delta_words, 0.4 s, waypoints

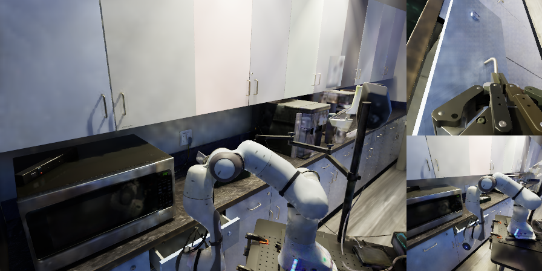R 30 930 940, 31 37 88, 41 78 -47, 6. Camera 999, 0 32 95, 100 0 0

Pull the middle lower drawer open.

R right 41 down 3 near 55 tipnear 2 cw 1 tipleft 1 close 6
